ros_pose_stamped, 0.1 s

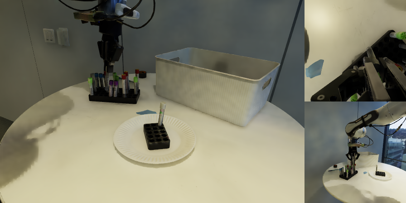R 529 51 132, -15 5 -99, 45 89 -2, 17. Camera -57 -355 346, 83 34 -44, 39 -92 3
pose: {position: {x: 0.5288, y: 0.0508, z: 0.1325}, orientation: {x: -0.234, y: -0.969, z: -0.006, w: 0.076}}
gripper: {position: 0.0167}

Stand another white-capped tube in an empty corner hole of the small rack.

pose: {position: {x: 0.4988, y: 0.0074, z: 0.1397}, orientation: {x: -0.235, y: -0.970, z: -0.006, w: 0.061}}
gripper: {position: 0.0001}
